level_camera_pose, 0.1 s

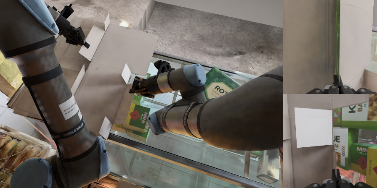R -41 775 481, -72 66 20, 64 75 -18, 2. L -261 748 718, 69 70 -18, 68 -71 -19, 2. Camera 811, 0 86 52, 100 0 0
R490694370428566520564575482002 L435687429569570482568429481002

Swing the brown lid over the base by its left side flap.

R489692370429568520566573482000 L435687429569570482568429481000
